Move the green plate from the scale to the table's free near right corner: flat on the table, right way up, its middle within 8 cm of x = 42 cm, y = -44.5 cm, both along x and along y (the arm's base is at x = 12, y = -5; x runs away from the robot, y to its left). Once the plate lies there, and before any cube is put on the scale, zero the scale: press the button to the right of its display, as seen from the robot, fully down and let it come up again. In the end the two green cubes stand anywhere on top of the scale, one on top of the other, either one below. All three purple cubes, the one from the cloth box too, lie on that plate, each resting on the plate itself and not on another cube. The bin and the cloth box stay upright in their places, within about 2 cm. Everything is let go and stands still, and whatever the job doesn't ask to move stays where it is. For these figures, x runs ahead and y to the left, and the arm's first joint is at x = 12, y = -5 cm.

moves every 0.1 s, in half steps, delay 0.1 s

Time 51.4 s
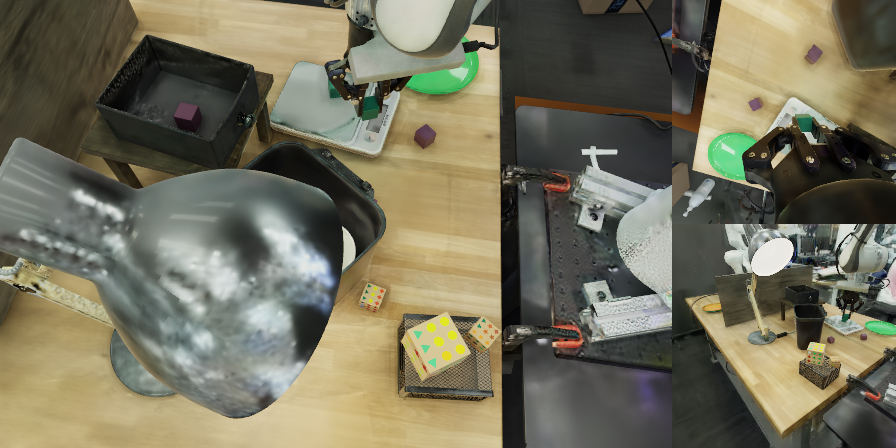C564 R513650375499600494403497477025e586502336

R458482577496502495490
R455492582496502495490
R458498570496502495490
R456510569494502494490
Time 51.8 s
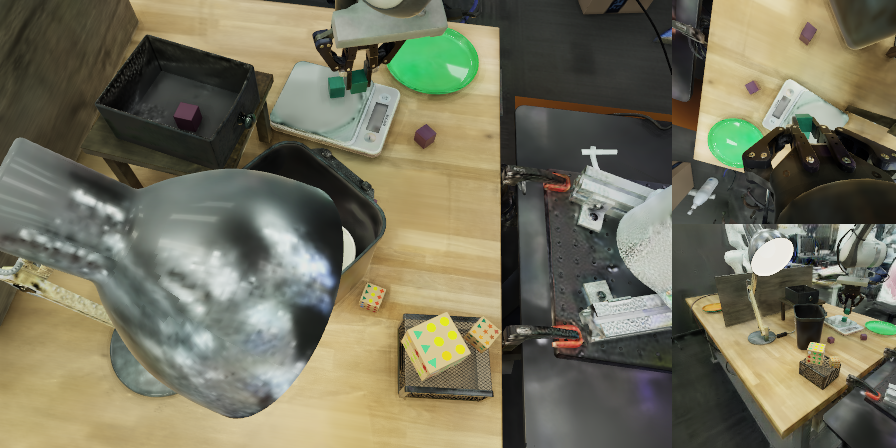C564 R509647386499600494402498481025e583505340

R459520561492502495490
R461522558492502495490
R467516545493500496490
R472518532495498497490
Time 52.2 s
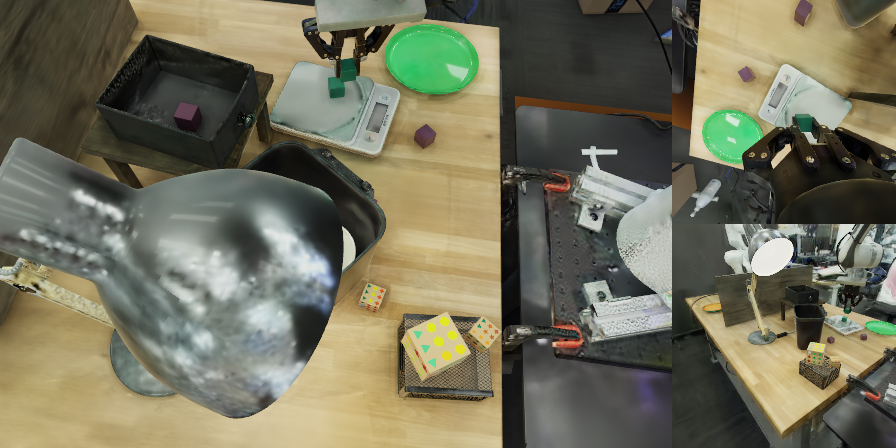C564 R506650393501600492401500484025e579509344

R475518520494498498490
R480516513494498498490
R483514513
R484512511
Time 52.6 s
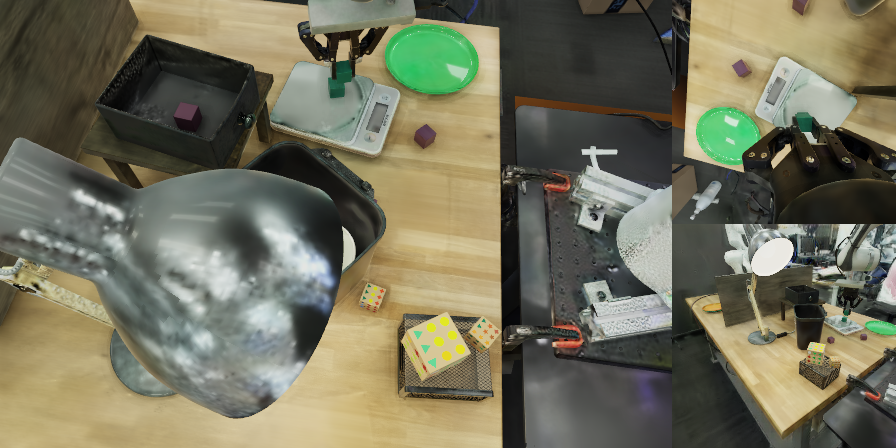C564 R505654395502600491401501485025e576512347

R484512511
R482512510
R482512510
R481508511
